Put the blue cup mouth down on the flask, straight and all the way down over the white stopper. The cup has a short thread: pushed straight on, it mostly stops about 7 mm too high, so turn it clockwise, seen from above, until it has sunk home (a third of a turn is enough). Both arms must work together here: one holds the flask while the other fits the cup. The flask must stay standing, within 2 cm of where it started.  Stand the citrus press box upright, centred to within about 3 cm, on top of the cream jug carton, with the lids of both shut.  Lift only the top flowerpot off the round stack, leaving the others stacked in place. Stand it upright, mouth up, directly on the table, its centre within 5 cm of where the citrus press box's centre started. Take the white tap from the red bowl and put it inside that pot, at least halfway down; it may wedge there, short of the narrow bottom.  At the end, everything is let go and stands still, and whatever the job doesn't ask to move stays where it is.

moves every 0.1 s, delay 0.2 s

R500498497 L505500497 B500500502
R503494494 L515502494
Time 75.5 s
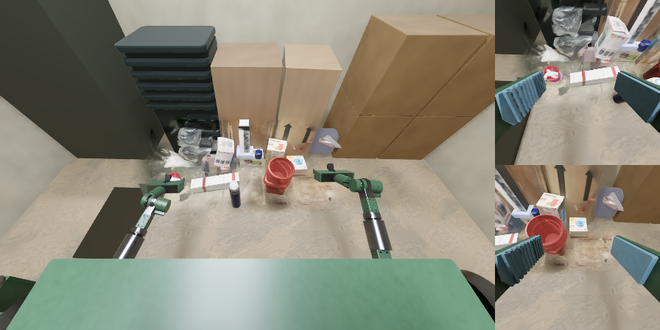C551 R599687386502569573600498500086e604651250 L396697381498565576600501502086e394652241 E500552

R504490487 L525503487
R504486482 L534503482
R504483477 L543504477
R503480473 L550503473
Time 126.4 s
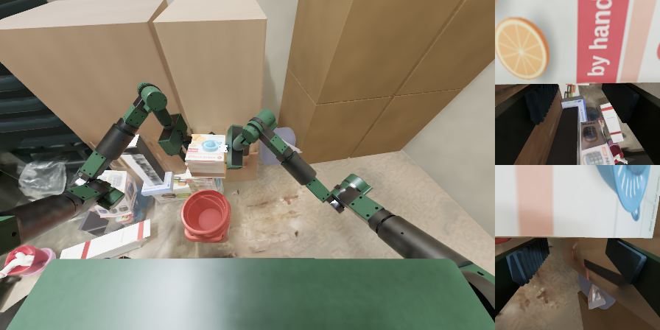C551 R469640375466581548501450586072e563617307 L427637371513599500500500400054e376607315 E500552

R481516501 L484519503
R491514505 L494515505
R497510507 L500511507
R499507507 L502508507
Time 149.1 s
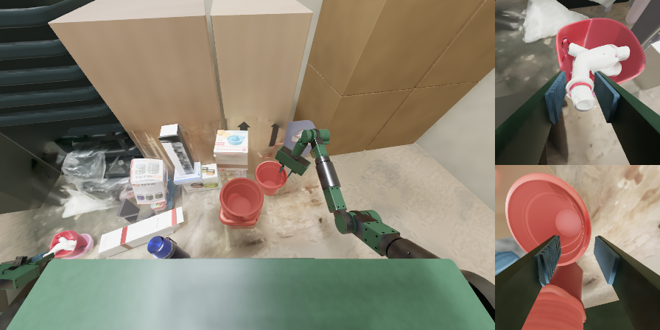C551 R546684381488599509578515439042e575631296 L270710289504571571600499495033e311587228 E500552

L499465498
L497462496
L501480495
L504490493e500485488
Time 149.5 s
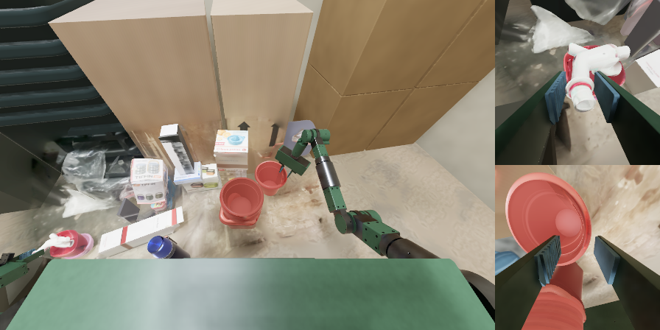C551 R546684381488599509578515439042e575631296 L268694291503570572600500495033e307573231 E500552

L502489496e500488472
L499482492
L499481496
L498486497
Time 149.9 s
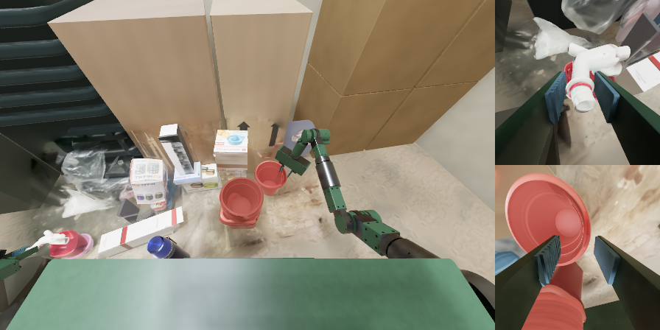C551 R546684381488599509578515439042e575631296 L271688291505571570600499494033e307565229 E500552

L500494499
hold
hold
hold
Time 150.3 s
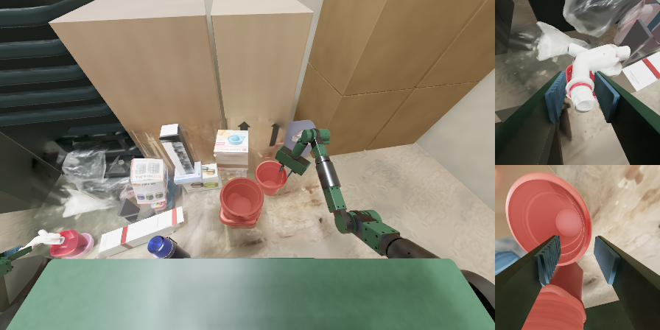C551 R546684381488599509578515439042e576631296 L270685290505571570600499494033e308562222 E500552

B500495495
B500490490
B500485486
B500482484
B500481483
B500481483
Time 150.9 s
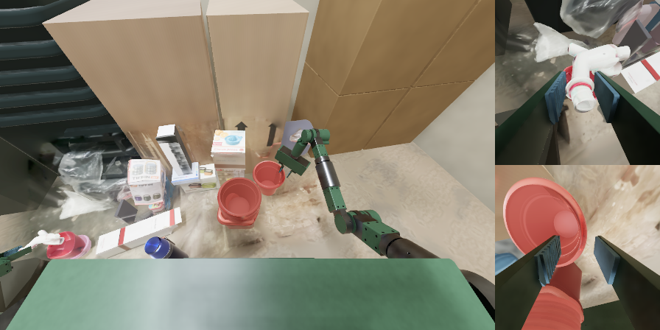C551 R546684381488599509578515439042e575631296 L270685290504571570600500494033e307562222 E500552

B500481483
B500481483
B500481483
B500481483
